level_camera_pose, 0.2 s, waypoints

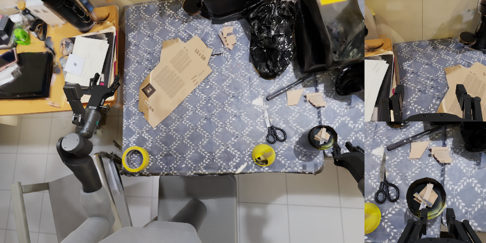R 328 763 44, -6 74 67, 100 1 7, 26. L -419 712 296, 18 26 95, 98 -1 -18, 72. Camera 956, -20 97 17, 98 20 0
R582691261494574567600501507026 L395678324518526595598499482072

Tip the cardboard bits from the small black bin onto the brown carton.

R584691260496575566600500506025
